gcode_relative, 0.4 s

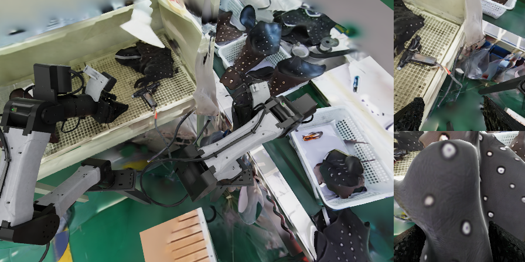R 186 -282 291, 74 27 -61, 31 -95 -4, 64. L 180 120 338, 49 -54 -68, -67 -74 11, 60. Camera -174 -110 880, 42 -1 -91, -4 -100 0

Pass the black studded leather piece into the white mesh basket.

T1 G91 G1 X5.4 Y-41.0 Z-5.9 A4.3 B1.6 C-9.9 S28.5
T2 G91 G1 X1.5 Y5.9 Z-3.5 A-6.0 B5.0 C6.9 S59.8
